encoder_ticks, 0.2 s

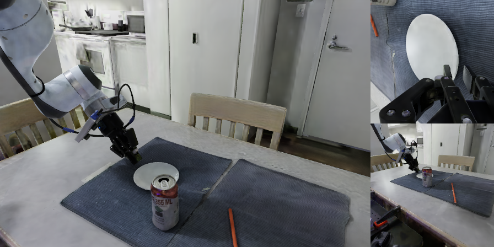R joints 34 48 -7 -93 -38 112 50, 580 143 41, 1 -71 -70, 0 70 -71, 19. Camera 107 -361 487, 75 50 -43, 55 -83 0
2438,2592,1967,991,1614,3323,2616,19

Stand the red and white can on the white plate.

2403,2453,1980,861,1633,3376,2574,30
